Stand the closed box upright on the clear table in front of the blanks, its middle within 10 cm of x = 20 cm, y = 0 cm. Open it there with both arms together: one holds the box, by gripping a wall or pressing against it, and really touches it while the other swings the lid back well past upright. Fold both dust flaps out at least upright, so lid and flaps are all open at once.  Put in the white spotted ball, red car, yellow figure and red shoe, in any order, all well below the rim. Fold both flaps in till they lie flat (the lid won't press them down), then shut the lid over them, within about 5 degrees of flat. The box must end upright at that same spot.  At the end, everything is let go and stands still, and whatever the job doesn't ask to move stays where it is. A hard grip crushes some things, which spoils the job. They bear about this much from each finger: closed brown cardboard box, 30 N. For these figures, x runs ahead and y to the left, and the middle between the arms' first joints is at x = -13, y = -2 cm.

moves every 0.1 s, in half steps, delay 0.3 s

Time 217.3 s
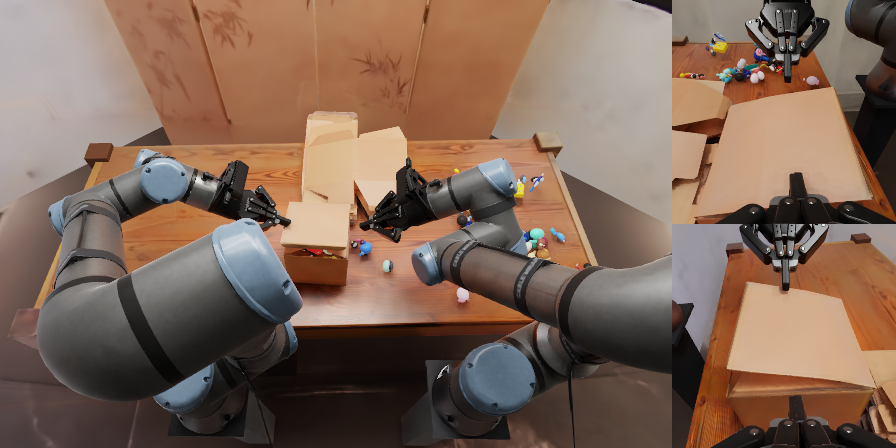C558 R514703369421561503507504600008 L473703371584554493494497400000

R521462502500500500540 L501530494
R521460502500500500540 L500520496
R520458501500500500535 L501514498
R517460502500500500520 L494498499
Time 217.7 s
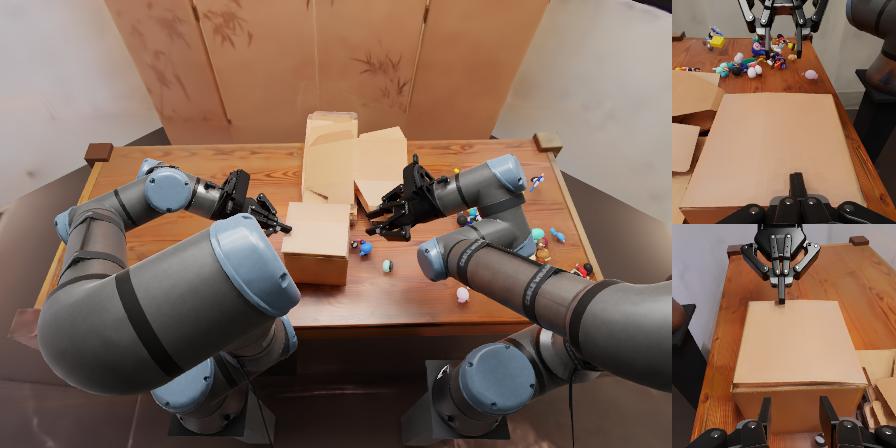C558 R517700369421561503507504600047 L473708369584554493494497400000

R517462502502500501509 L489484499
R515466501502500501507 L485474499
R511474501 L479466501500500500540
R506482501 L479464503500500500540
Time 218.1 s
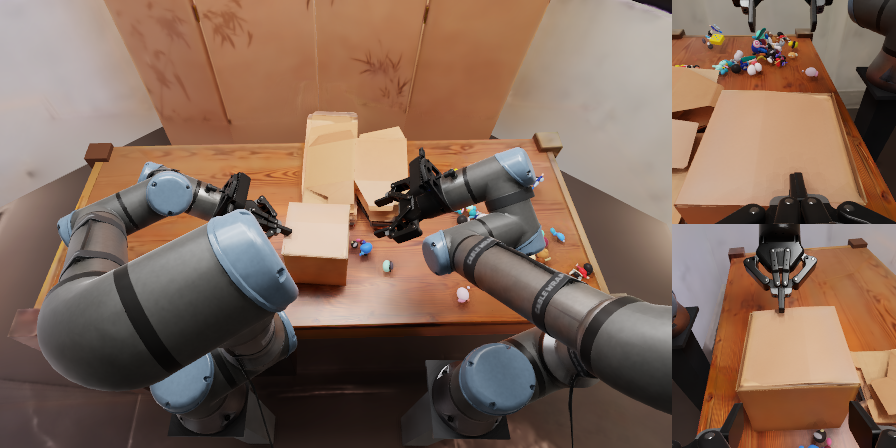C558 R520696369421561503507504600084 L473709369584554493494497400000

R504488502 L479464503500500500540
R502492501 L480466503500500500540
R501494503 L481468502500500500540
R499494502 L483470503500500500540
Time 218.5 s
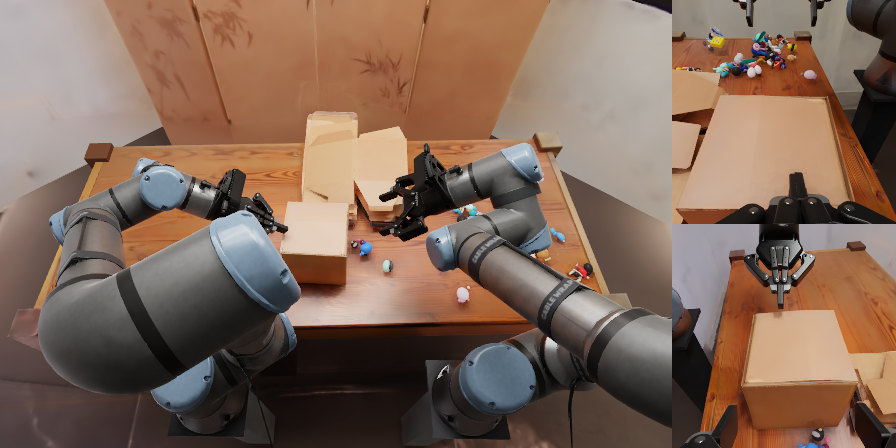C558 R521693369421561503507504600088 L471706369584554493494496400008

R499494502 L486474502500500500540
L486476502500500500540
L488478501500500500533
L488480501500500500518
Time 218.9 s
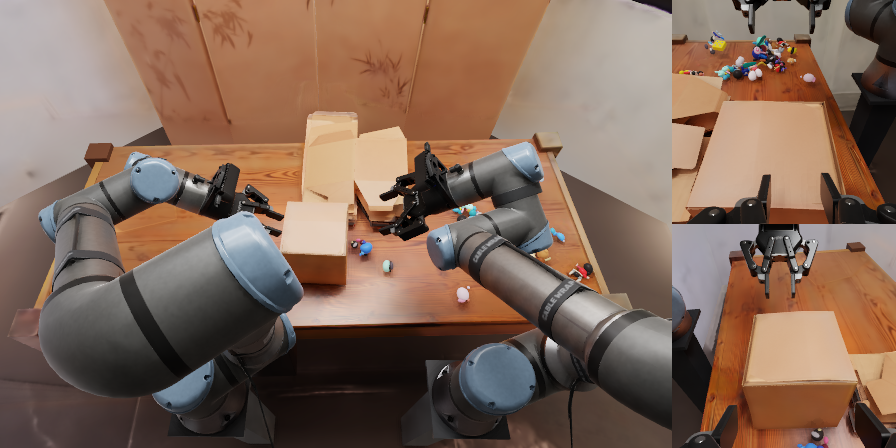C558 R521692369421561504507504600088 L468702369584554493494496400047

L490482502500500500508
L490484502500500500507
L490486502
L493486501
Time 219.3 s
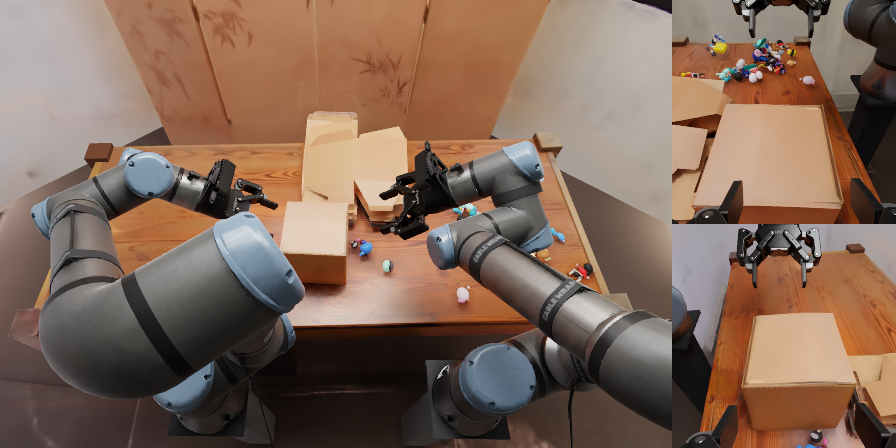C558 R521692369421561504507503600088 L467700370584554493494496400084

L493488501
L493488501
L495490502
L496490500
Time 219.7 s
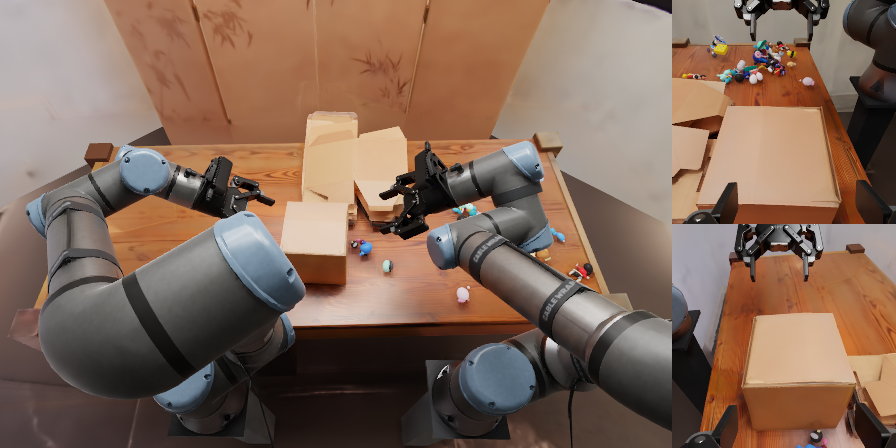C558 R521691369421561504507503600088 L466698370584554493494496400087

L496490500
L496492500
L496492500
L496492500
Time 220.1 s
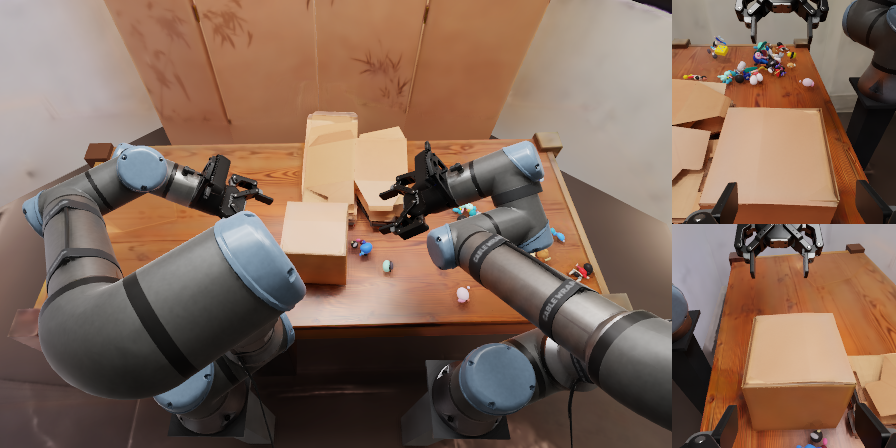C558 R521691369421561504507503600088 L465697370584554493494496400087

L496492500
L496492500
L495492502
L495492502
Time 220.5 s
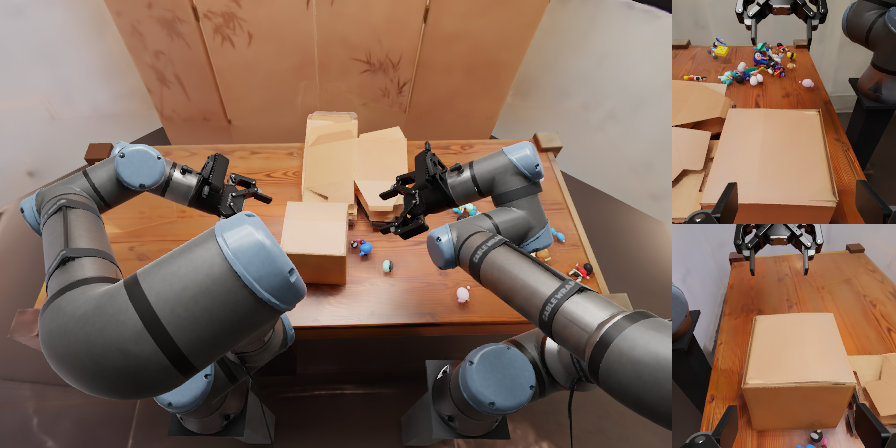C558 R521692369421561504507503600088 L465696370584554493494496400087

L495492502
L497494501
L497496501
hold
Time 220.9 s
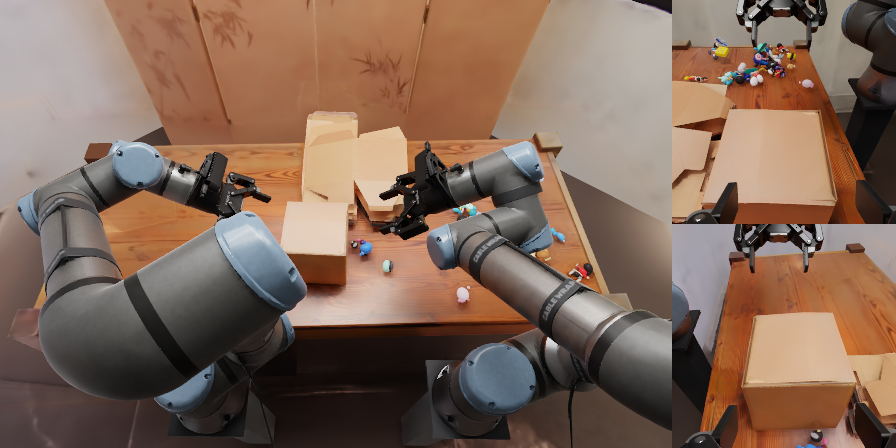C558 R521692369421561504507503600088 L464695370584554493494496400087

hold
hold
hold
hold
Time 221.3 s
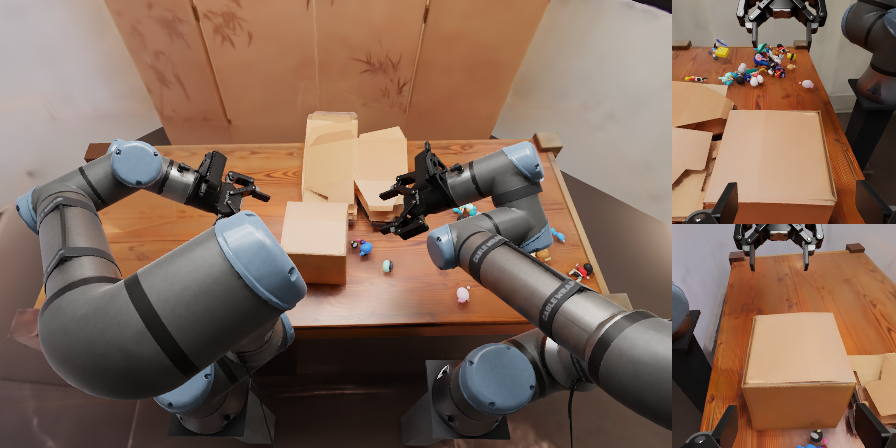C558 R521692369421561504507503600088 L464694370584554493494496400087

hold
hold
hold
hold
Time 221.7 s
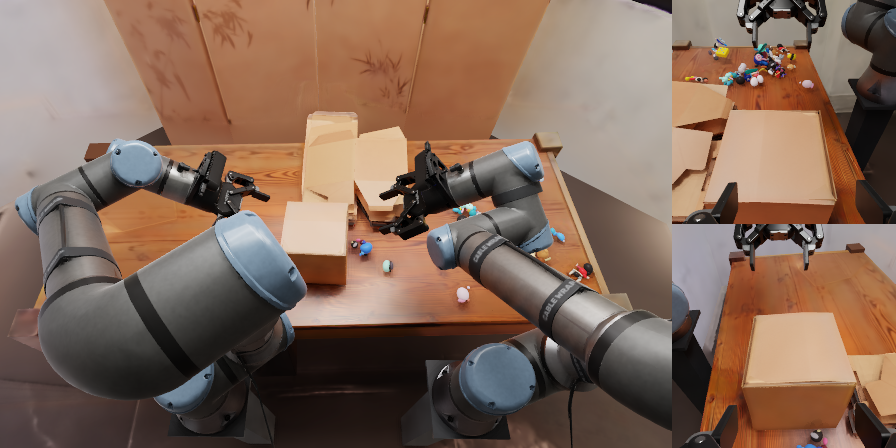C558 R521692369421561504507503600088 L464694370584554493494496400087

hold
hold
hold
hold
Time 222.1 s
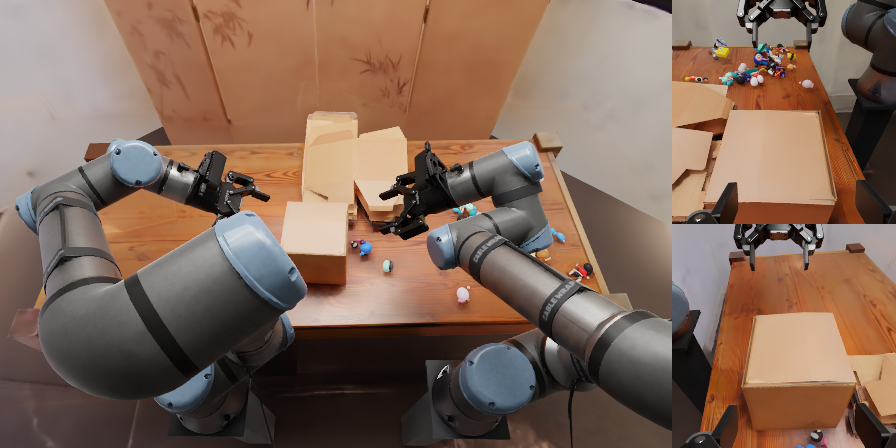C558 R521692369421561504507503600088 L464694370584554493494496400087

done
